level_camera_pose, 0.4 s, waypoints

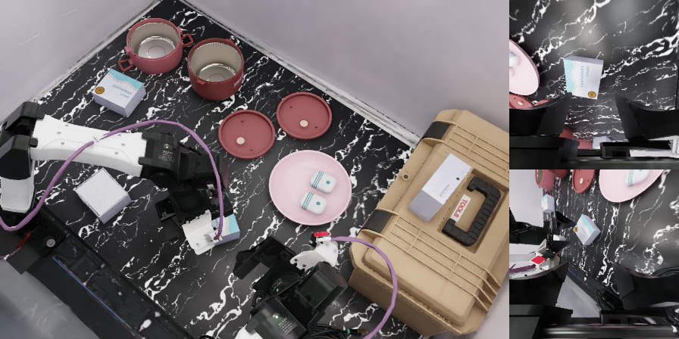R 41 951 276, -15 60 78, 74 59 -31, 92. L -92 1034 417, 24 94 -23, -90 13 -41, 91. Camera 1131, 3 89 45, 100 -3 0
R510738319485560578574559469092 L477758354524594477410513459091

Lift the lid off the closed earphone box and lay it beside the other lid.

R511736318488561578577556469092 L482760353527594479409517462092
